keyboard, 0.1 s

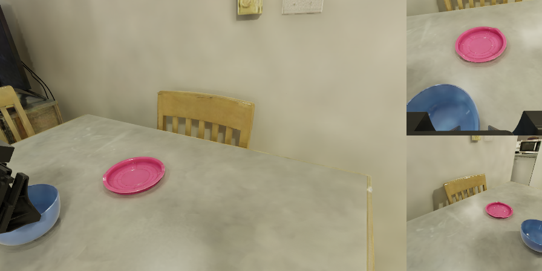R -365 336 367, 32 57 75, 87 13 -48, 40. Camera 423, -3 45 89, 100 6 0

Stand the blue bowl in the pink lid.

> f6
